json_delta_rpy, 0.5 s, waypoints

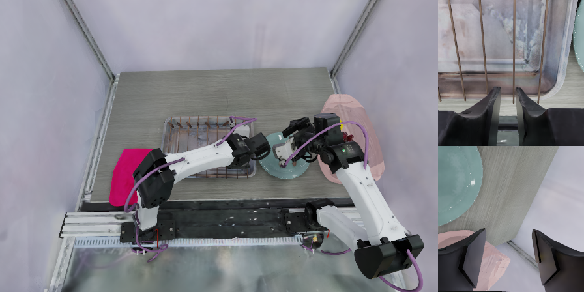R 273 -240 215, 62 39 -68, 59 34 73, 60. L 217 -36 99, 49 -1 -87, -6 -100 -2, 17. Camera -154 37 941, 47 -1 -88, -5 -100 -1

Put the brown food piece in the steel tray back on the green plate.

{"right": {"position": {"x": 30.5, "y": -24.7, "z": -24.6}, "rotation": {"roll": 5.7, "pitch": 33.9, "yaw": -6.2}}, "left": {"position": {"x": 1.4, "y": -8.4, "z": -44.2}, "rotation": {"roll": -0.6, "pitch": 0.5, "yaw": 0.0}, "grip": 0.21}}
